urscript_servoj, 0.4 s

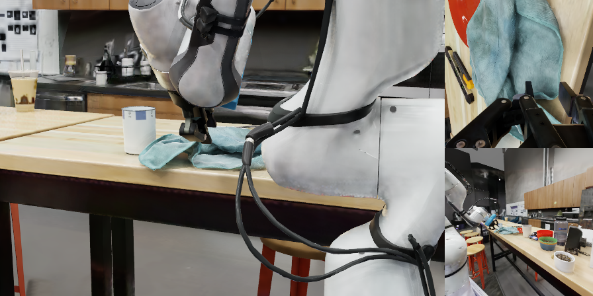R joints -11 -23 41 -148 -50 156 0, 481 218 79, 69 -20 -70, -67 18 -72, 35. Camera -726 141 272, 98 4 -18, 4 -100 0
servoj([-0.1875, -0.3987, 0.7160, -2.5869, -0.8660, 2.7272, -0.0021])
rq_move(154)

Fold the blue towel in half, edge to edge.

servoj([-0.2009, -0.3920, 0.7248, -2.5778, -0.8759, 2.7338, 0.0087])
rq_move(155)
